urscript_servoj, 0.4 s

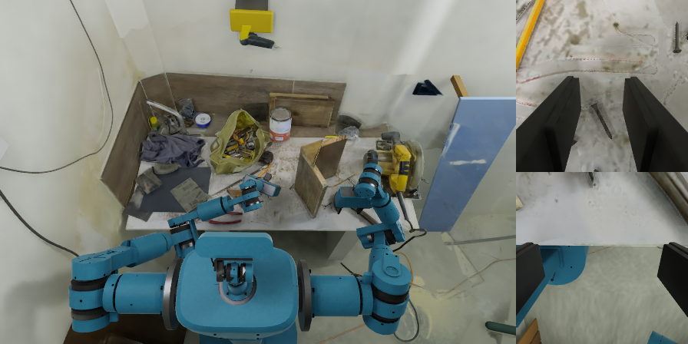R joints 147 -71 61 112 69 -141 -116, 379 -414 131, -1 2 -100, 1 -100 -2, 72. L joints -124 -114 160 -77 -1 85 -49, 532 -96 56, 47 -30 -83, -45 -89 6, 27. Camera -165 -50 1294, 53 0 -85, 1 -100 0
servoj([2.5676, -1.2326, 1.0596, 1.9476, 1.2013, -2.4649, -2.0169]) # right
rq_move(0) # right
servoj([-2.1588, -1.9979, 2.7849, -1.3399, -0.0232, 1.4780, -0.8629]) # left
rq_move(161) # left

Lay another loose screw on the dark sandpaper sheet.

servoj([-2.1350, -1.9895, 2.7957, -1.3234, -0.0076, 1.4475, -0.8687]) # left
rq_move(159) # left
